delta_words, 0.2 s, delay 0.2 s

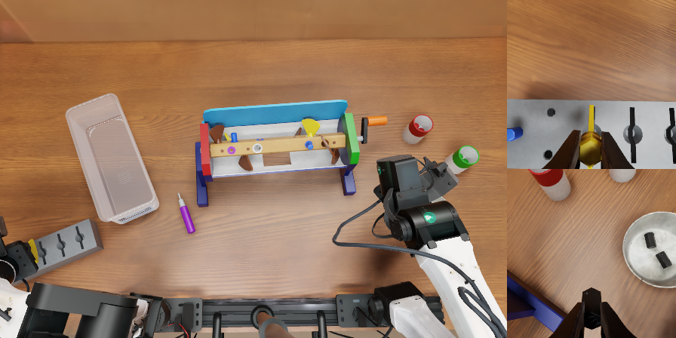R 322 744 216, 38 79 47, 62 16 -77, 13. L -486 790 100, -22 82 52, 92 -1 39, 13. Camera 917, 1 94 33, 100 -1 0

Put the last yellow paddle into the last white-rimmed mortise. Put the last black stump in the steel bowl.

R right 101 down 48 near 18 tipnear 8 cw 5 tipright 4 close 7 L right 0 tipaway 0 close 13
